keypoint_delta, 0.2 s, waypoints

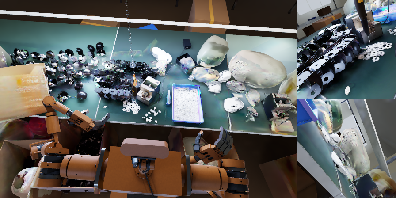R 455 1140 400, 10 37 92, -100 2 10, 100, tips -130 -37 144, -207 -150 122, -186 -182 119, -157 -207 107. L -400 1128 557, 10 28 95, 98 -18 -5, 100, tips -132 45 139, -193 160 120, -168 188 119, -139 213 108. Camera 1269, 2 86 52, 100 -2 0

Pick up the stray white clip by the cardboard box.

R500500500495500500504500500t500500500i500500500r501500500 L501515531517495487527437521t500500500i500500500m500500500r500500500
